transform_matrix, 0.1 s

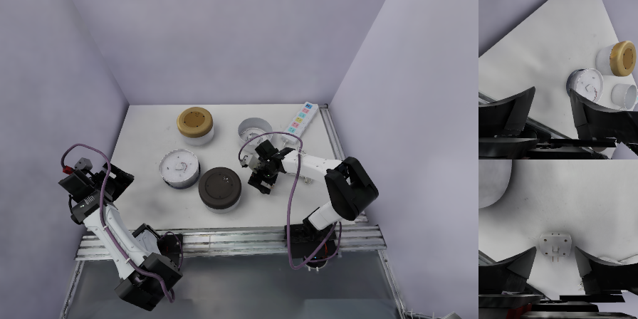R 223 -153 26, 13 28 -95, 89 -46 -1, 86. L 201 402 162, 73 20 -65, 55 -73 40, 78. Camera -135 6 857, 51 -5 -86, -8 -100 2
right matrix: 0.436 0.890 0.132 0.223 0.847 -0.455 0.276 -0.153 0.306 -0.008 -0.952 0.026; gripper: 0.086
left matrix: 0.398 0.553 0.732 0.201 0.653 -0.731 0.198 0.402 0.645 0.399 -0.652 0.162; gripper: 0.078

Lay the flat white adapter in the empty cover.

right matrix: 0.440 0.886 0.144 0.228 0.840 -0.463 0.284 -0.147 0.318 -0.004 -0.948 0.021; gripper: 0.087
left matrix: 0.398 0.555 0.730 0.201 0.653 -0.731 0.199 0.402 0.644 0.398 -0.653 0.162; gripper: 0.079
